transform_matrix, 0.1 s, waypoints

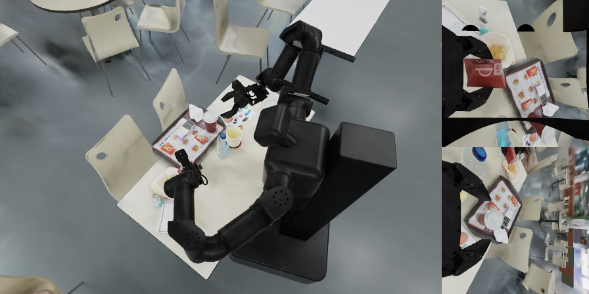R 373 -315 189, 75 19 -64, 24 -97 0, 107. L 422 73 113, 33 -30 -89, -67 -74 0, 81. Camera 92 585 1312, 15 -50 -85, -96 -29 0
right matrix: 0.619 0.243 0.746 0.373 0.156 -0.970 0.187 -0.315 0.769 0.001 -0.639 0.189; gripper: 0.107
left matrix: 0.658 -0.675 0.333 0.422 -0.602 -0.738 -0.305 0.073 0.452 0.000 -0.892 0.113; gripper: 0.081

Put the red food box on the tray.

right matrix: 0.622 0.244 0.744 0.374 0.152 -0.970 0.191 -0.315 0.768 -0.005 -0.640 0.189; gripper: 0.108
left matrix: 0.685 -0.641 0.347 0.433 -0.571 -0.768 -0.291 0.051 0.453 0.002 -0.892 0.111; gripper: 0.075
